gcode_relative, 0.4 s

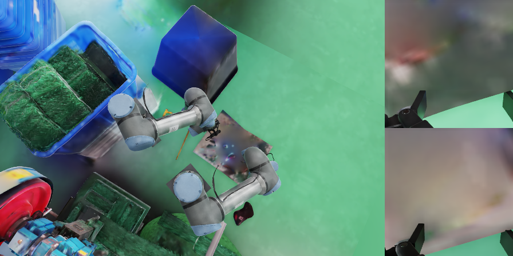R -426 -4 11, -15 3 -99, 97 -19 -15, 88. L -452 488 12, 17 -3 -99, -96 20 -17, 88. Camera -30 224 1959, -14 -16 -98, -76 64 0

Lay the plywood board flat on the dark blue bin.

T1 G91 G1 X0.2 Y0.0 Z32.3 A0.0 B0.0 C0.0 S87.3
T2 G91 G1 X-0.6 Y0.1 Z32.4
